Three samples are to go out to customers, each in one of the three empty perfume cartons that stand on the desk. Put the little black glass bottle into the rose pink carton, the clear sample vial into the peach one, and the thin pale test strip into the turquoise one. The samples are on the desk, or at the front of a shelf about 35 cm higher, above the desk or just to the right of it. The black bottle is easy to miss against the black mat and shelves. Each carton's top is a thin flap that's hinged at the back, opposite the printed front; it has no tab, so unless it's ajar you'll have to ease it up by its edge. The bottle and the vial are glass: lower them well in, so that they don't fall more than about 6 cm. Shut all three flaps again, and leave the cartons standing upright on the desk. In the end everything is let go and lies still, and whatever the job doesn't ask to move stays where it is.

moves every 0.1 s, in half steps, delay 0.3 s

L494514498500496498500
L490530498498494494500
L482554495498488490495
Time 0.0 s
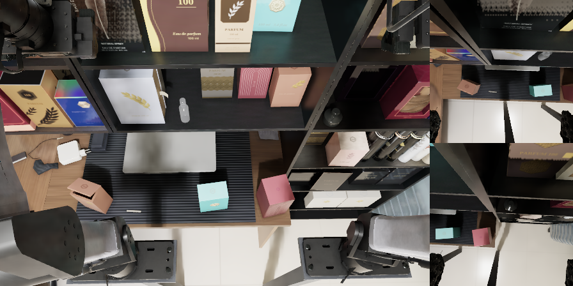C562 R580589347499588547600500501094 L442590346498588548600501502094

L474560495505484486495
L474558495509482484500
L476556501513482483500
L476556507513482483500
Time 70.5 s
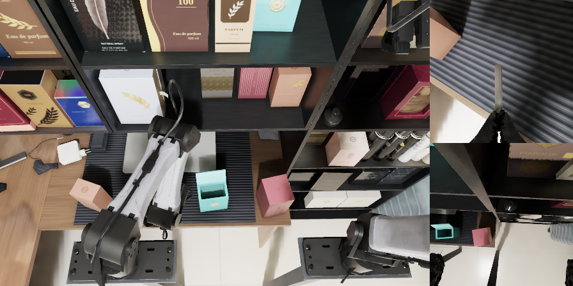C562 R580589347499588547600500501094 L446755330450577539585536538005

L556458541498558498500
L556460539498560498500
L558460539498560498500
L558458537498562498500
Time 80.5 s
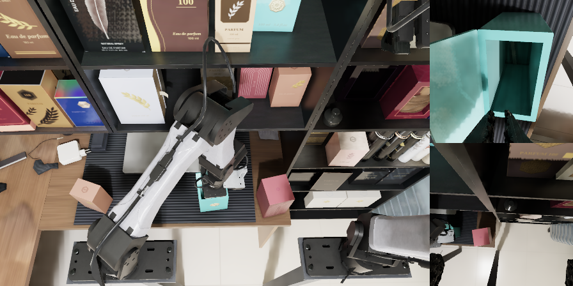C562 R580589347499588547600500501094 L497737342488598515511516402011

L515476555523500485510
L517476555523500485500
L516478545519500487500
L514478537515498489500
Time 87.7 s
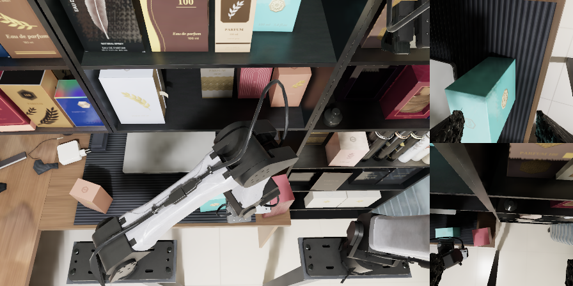C562 R580589347499588547600500501094 L516736328496594533507534406057

L570442501511498513500
L556448501510500508500
L550448500510500510500
L544448500509498514500
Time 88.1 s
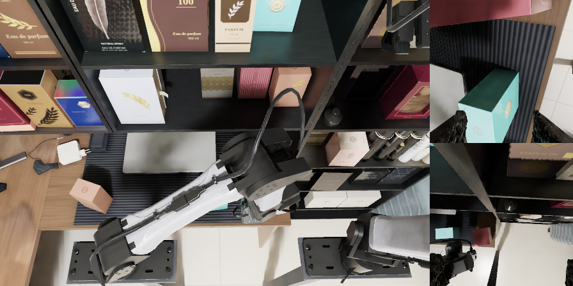C562 R580589347499588547600500501094 L526733328493592538506539408053

L564442501513498513500
L550452498512500511500
L530468495509500512500
L508484496505498516500
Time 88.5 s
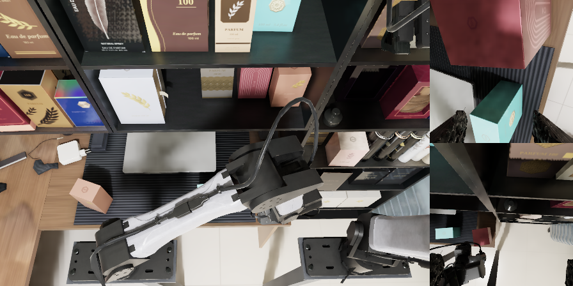C562 R580589347499588547600500501094 L537729327492590543504543410053

L514490503507498514500
L504494500505498512500
L494506498504498510500
L488514499502498508500
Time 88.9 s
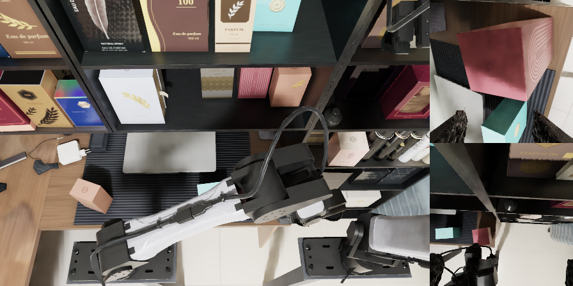C562 R580589347499588547600500501094 L550723327494587548504549413053

L492518504502498506500
L496514504502500504500
L502508506504500502500
L508506506504500498500
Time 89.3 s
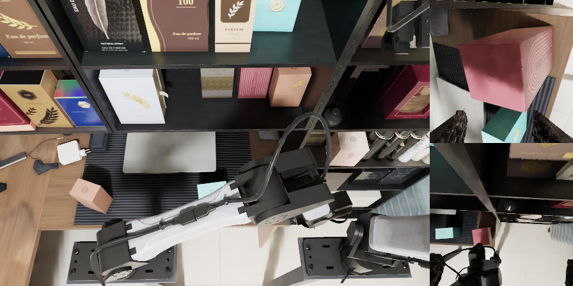C562 R580589347499588547600500501094 L554724327494586550505550414053

L512506509
L514508509504500496500
L512504509
L508498506
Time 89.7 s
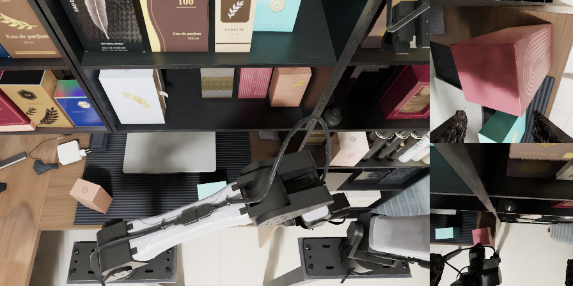C562 R580589347499588547600500501094 L553727327493586550504550414053

L506494506
L506494506
L504494506
L504494506
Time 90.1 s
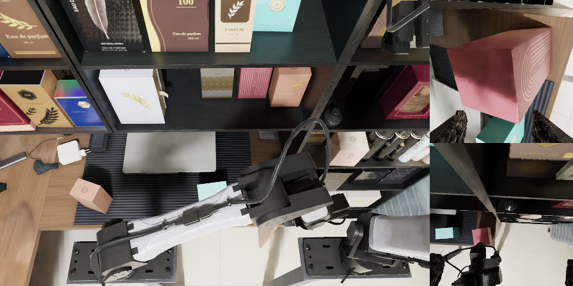C562 R580589347499588547600500501094 L554728327494586550505551414053

L504494504
L504496504
L504496502
hold
hold
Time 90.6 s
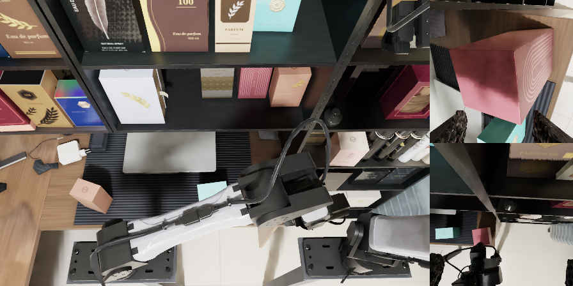C562 R580589347499588547600500501094 L554728328494586551505551414053

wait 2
L498506500
L500512502
L498530504
L496546506
L490554510
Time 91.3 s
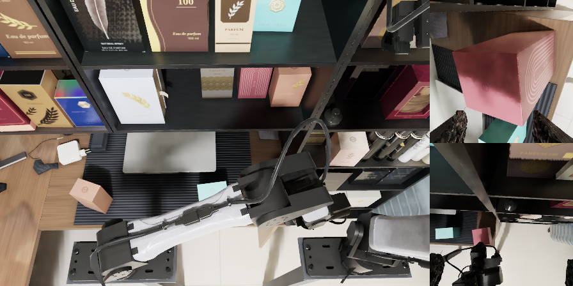C562 R580589347499588547600500501094 L555728328495585552505552415053

L489552514
L493530520
L499510526
L498496532
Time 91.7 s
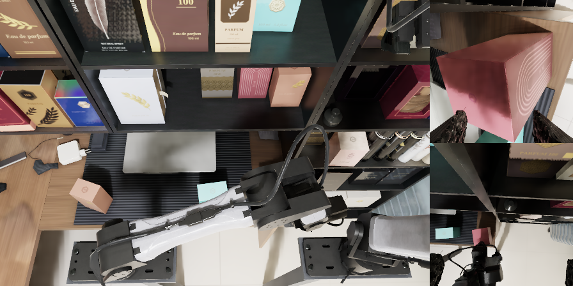C562 R580589347499588547600500501094 L555734328494585552505552415053

L496492538
L494490536
L496490532
L499488524
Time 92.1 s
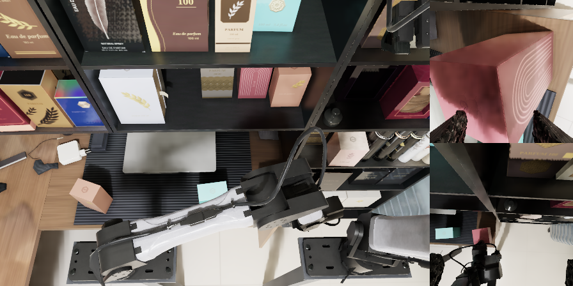C562 R580589347499588547600500501094 L554737330494585552504552415053

L499486516
L501486512
L501484512
L499484512
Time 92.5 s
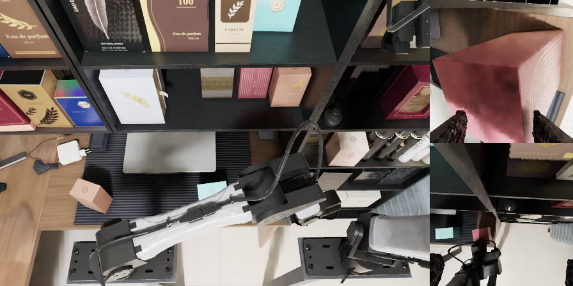C562 R580589347499588547600500501094 L553737333494585552505552415053

L501482512
L499482512
L499480512
L499480512
L499478512
L499478512
L501476512
L501474512
L503474512
L503472514
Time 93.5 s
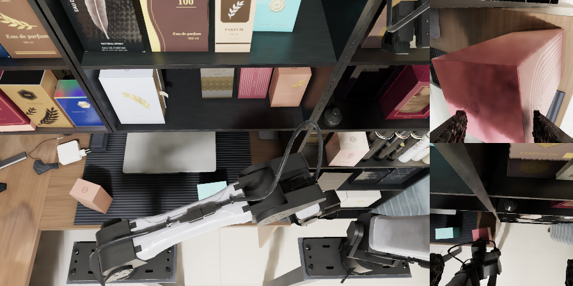C562 R580589347499588547600500501094 L553737333494585552504552415053

L505470514
L505468514
L505468514
L505466514
L507464514
L509464514
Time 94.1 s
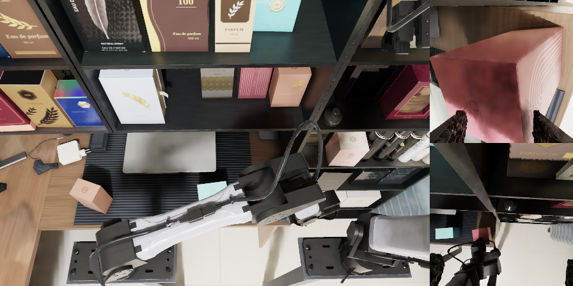C562 R580589347499588547600500501094 L553737332493585552504552415053

L511462517
L513460517
L511460517
L513464515
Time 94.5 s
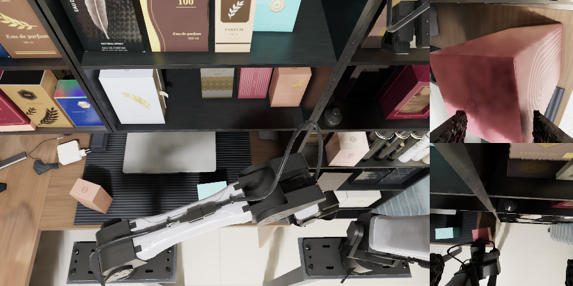C562 R580589347499588547600500501094 L552737332493585551503552415053

L510472510
L506478508
L506476510
L506476508
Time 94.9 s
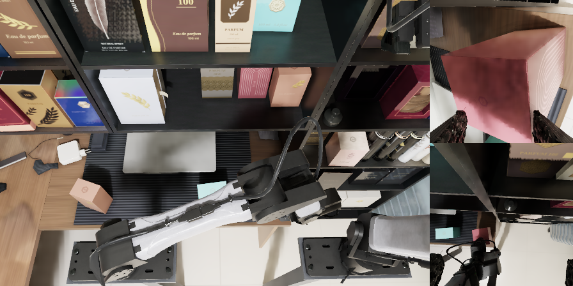C562 R580589347499588547600500501094 L553735333494585552504552415053

L506474508
L508472498
L511470488
L513472477
L513474473
L513478471
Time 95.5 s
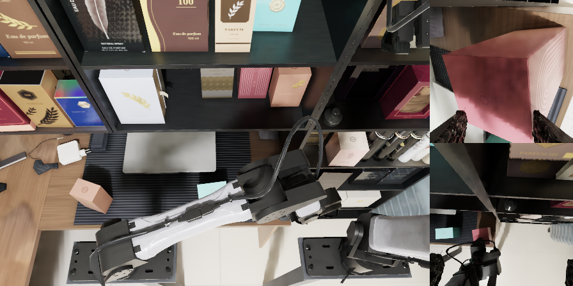C562 R580589347499588547600500501094 L553734333494585552504552415053

L509486476
L503492488
L500498496
L500500496
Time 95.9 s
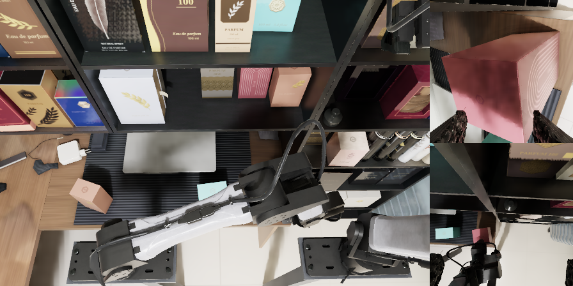C562 R580589347499588547600500501094 L555733330495585552504552415053

L498502502
L498504508
L496506510
L498506506
L496506504
L496506504
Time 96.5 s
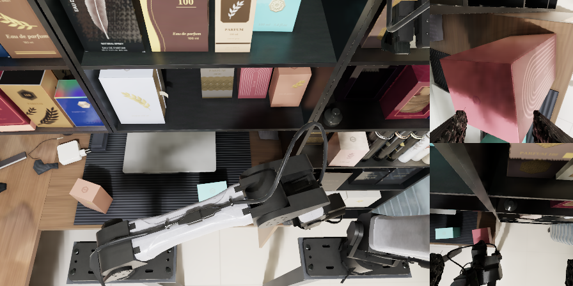C562 R580589347499588547600500501094 L555733330496585552505552415053

L494506504
L494506504
L494506502
L492508502
L490508502
L488510499
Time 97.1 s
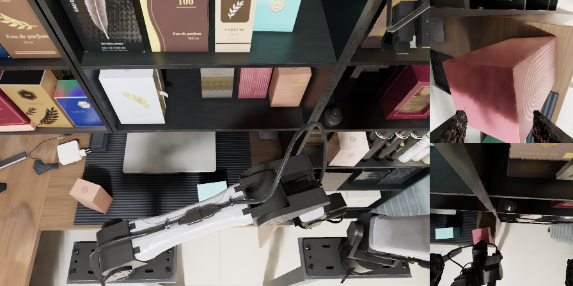C562 R580589347499588547600500501094 L556733330496585552505552415053

L488510497
L490508496
L494504496
hold
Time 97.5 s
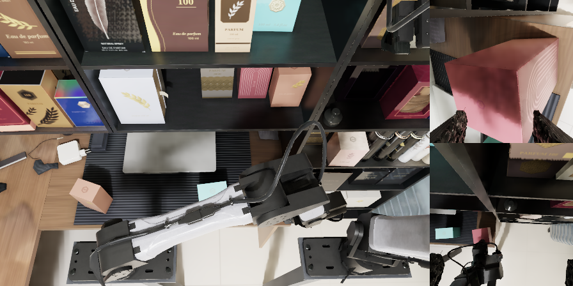C562 R580589347499588547600500501094 L556733331497585552506552415053

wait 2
L498504500
L498508502
L496512508
L493516512
L497512520
L503504526
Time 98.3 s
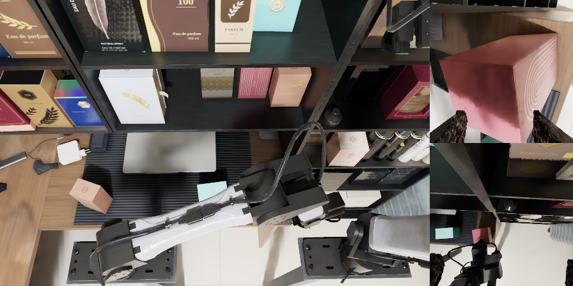C562 R580589347499588547600500501094 L555734331495585552505552415053

L511498525500500494500
L515494521502500492500
L517492517502500492500
L517490517502500490500
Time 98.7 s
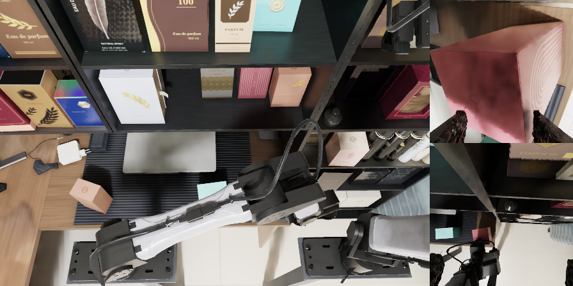C562 R580589347499588547600500501094 L551737332492586551503551414053

L517490515502500492500
L515488515504498492500
L515488515504498492500
L515486515504498490500
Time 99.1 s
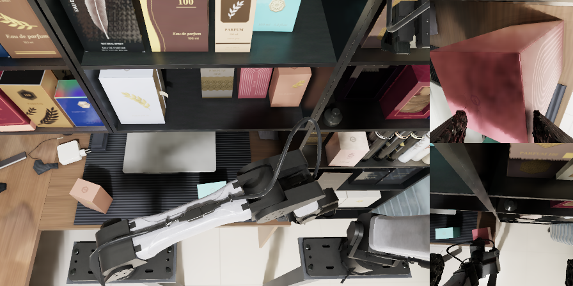C562 R580589347499588547600500501094 L551737333492586550502551414053

L517486515504498490500
L515486515504498492500
L515484515504498492500
L515484515504498492500
L515484515504498492500
L515482515504498492500
L513482513504498492500
L514482511504498494500
L512482507
L512480505
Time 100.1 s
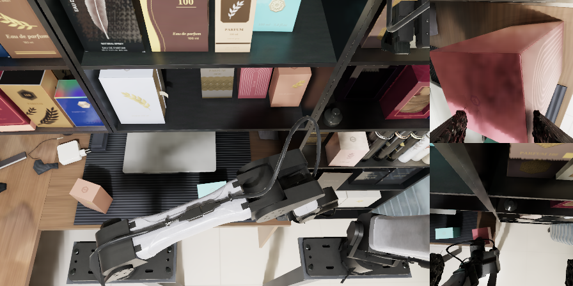C562 R580589347499588547600500501094 L551737333493586550503550414053

L512480505
L512478505
L512478505
L510482504
L506486502
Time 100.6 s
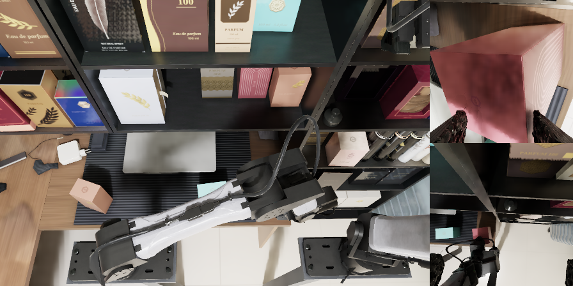C562 R580589347499588547600500501094 L551737334493586550504551414053

L502490500
L504490500
L502490500
L502490500
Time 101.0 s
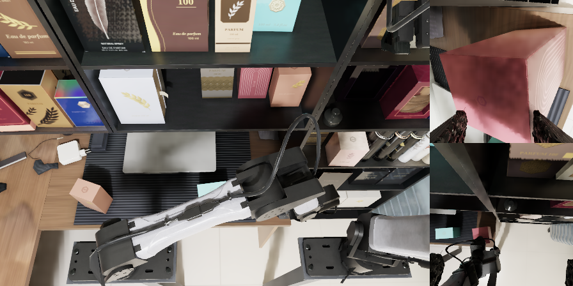C562 R580589347499588547600500501094 L552735334494586551504551414053

L502492500
L500494500
hold
L496498498
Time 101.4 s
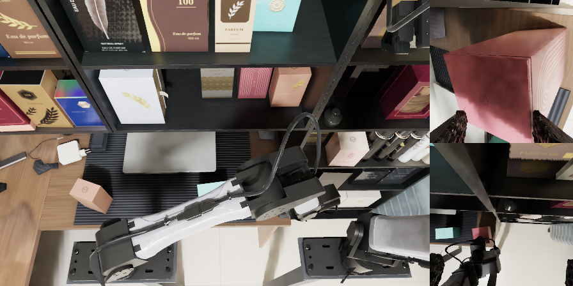C562 R580589347499588547600500501094 L553734335495586552504552415053

L496498498
L496498498
L496498498
L496498498
L496500496
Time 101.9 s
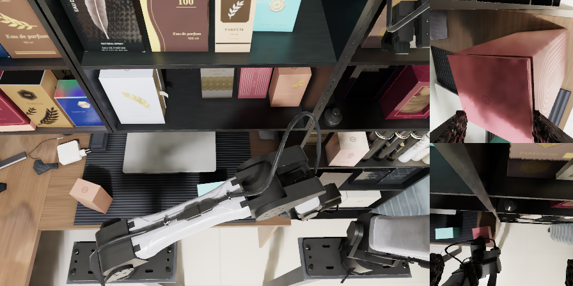C562 R580589347499588547600500501094 L553733335495585552505552415053

L496500498
L498498498
L498498498
L498498498
L498498498
L498498498
L498498498
L498498498
L498498498
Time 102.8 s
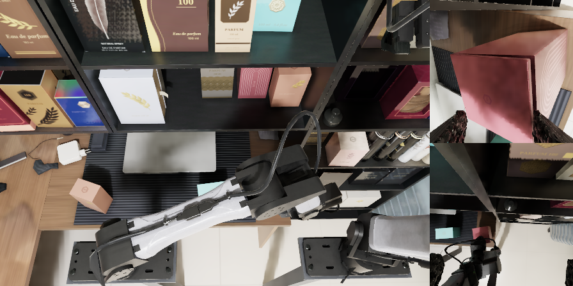C562 R580589347499588547600500501094 L553732335495585552505552415053

L498498496
L501496486
L503494476
L504496466
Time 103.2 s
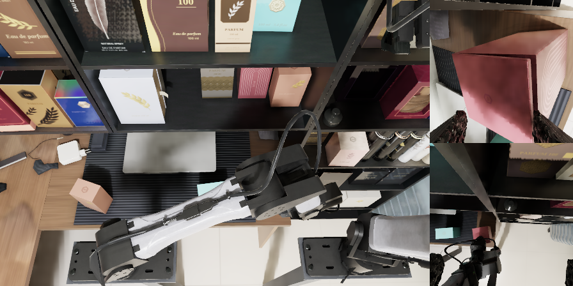C562 R580589347499588547600500501094 L553732335495585552505552415053

L506498462
L504504462
L499514470
L497522478
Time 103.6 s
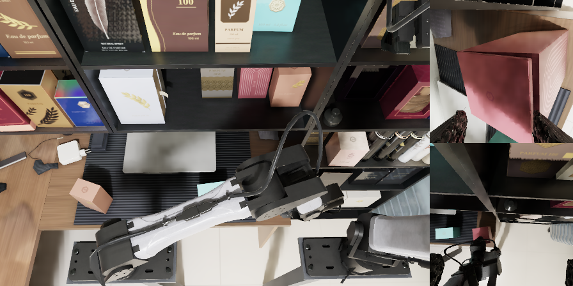C562 R580589347499588547600500501094 L554730334495585553507553416053

L495528484
L495530486494502502500
L494532490494504502500
L494534496494504502500
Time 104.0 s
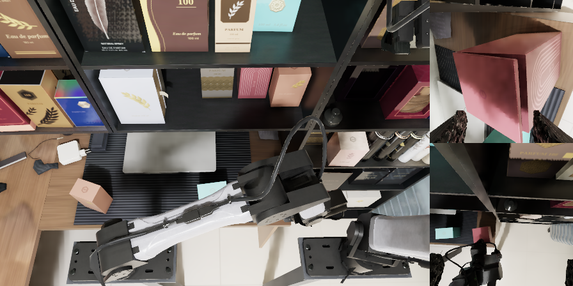C562 R580589347499588547600500501094 L555730332495584554507554416053

L492534498494504502500
L494534494494504502500
L494534492494504504500
L494534492494504504500
L496534492494504502500
L494534492494504502500
L492534492494504504500
L488532491494504504500
L492522492
L498510496
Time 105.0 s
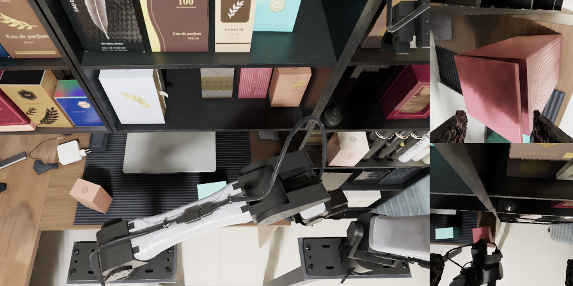C562 R580589347499588547600500501094 L556730332496584554507554416053

L504500500
L504500502
hold
hold
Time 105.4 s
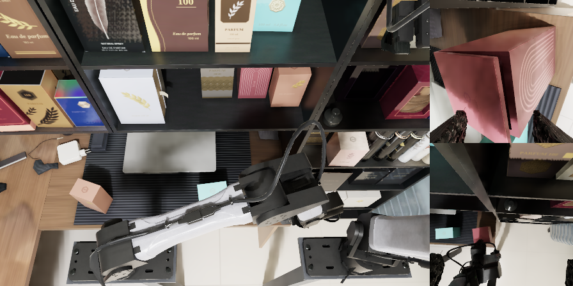C562 R580589347499588547600500501094 L554734330494585552504552415053

hold
hold
hold
L500498502
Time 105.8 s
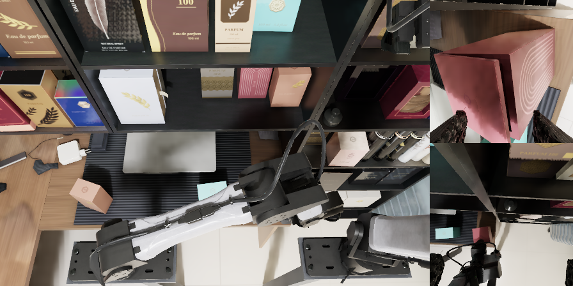C562 R580589347499588547600500501094 L554734331495586551504552414053

L500498506
L499498512
L501498520
L503496524
L505496526
L503496522
L503494518
L503490512
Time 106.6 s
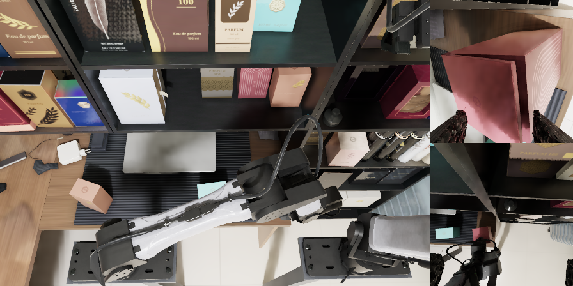C562 R580589347499588547600500501094 L554734334494586551505552415053

L503484512
L503478514
L501470518
L501458522
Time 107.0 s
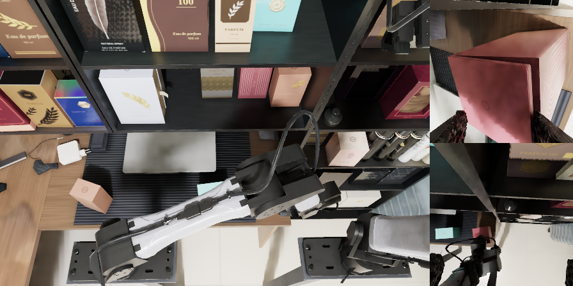C562 R580589347499588547600500501094 L553734336495586551504551414053

L501446528
L498430538
L504416548506498496500
L505406560506498496500
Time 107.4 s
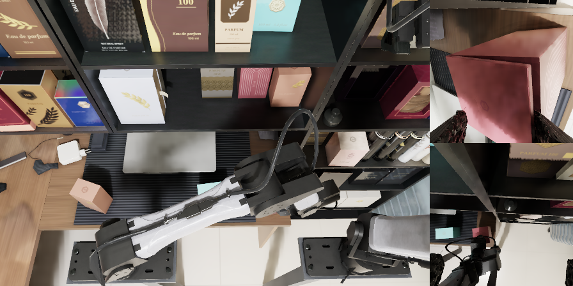C562 R580589347499588547600500501094 L552734336494587549503550413053

L505406570506500496500
L497416572506502498500
L493430566
L494446550
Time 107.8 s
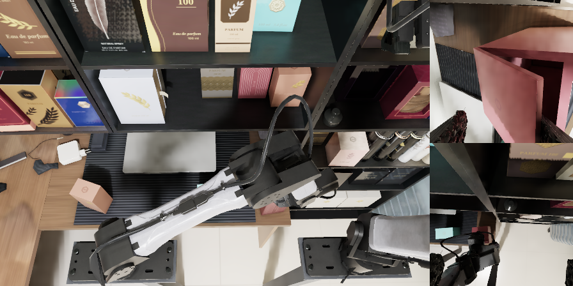C562 R580589347499588547600500501094 L551728342494587550505550413053

L496456542
L502458536
L508458536
L512458535
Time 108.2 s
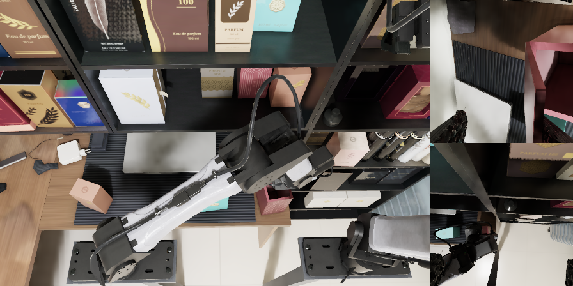C562 R580589347499588547600500501094 L549722352494586551506551414053

L517456531504502494500
L523456531504502494500
L525458531504502492500
L524460533504500492500
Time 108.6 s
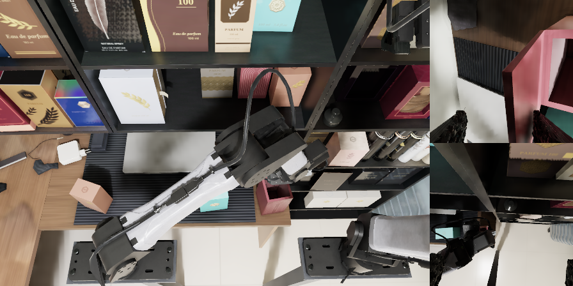C562 R580589347499588547600500501094 L546722356492587550503550413053

L518464533504500494500
L519466529504500494500
L517470519
L514472511
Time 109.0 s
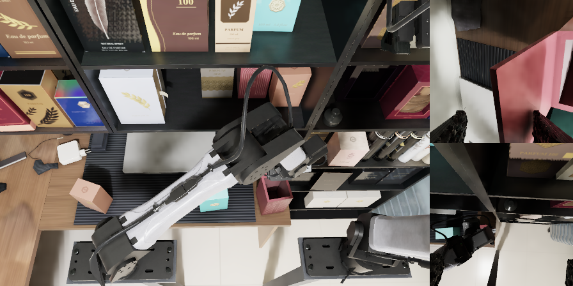C562 R580589347499588547600500501094 L546722358493586550504550414053

L516474509
L514474509
L514474509
L516474509
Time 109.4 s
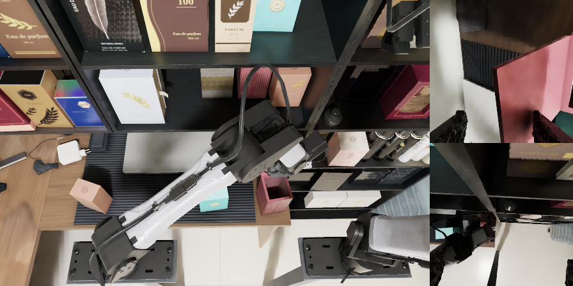C562 R580589347499588547600500501094 L546721360493586550504551414053

L514476509
L514476509
L512478507
L508484504
L504494502
hold
L496506496
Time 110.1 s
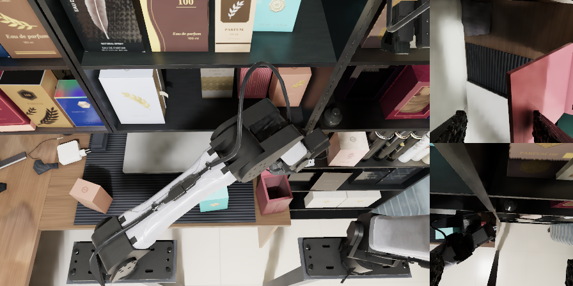C562 R580589347499588547600500501094 L548718362495586552505552415053

L494506496
L494506496
L494506496
L496506496
